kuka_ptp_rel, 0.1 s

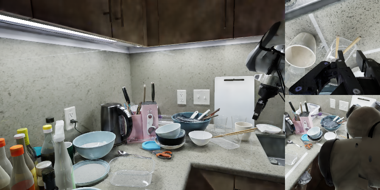R joints -24 30 -28 -95 36 127 -78, 514 -492 183, 28 5 -96, -18 98 0, 29. Camera 171 472 448, 79 -60 -15, -61 -79 -5

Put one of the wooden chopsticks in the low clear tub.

PTP_REL {A1 -0.18, A2 1.04, A3 0.25, A4 0.51, A5 0.24, A6 0.36, A7 -0.15}
GRIP(28.4)
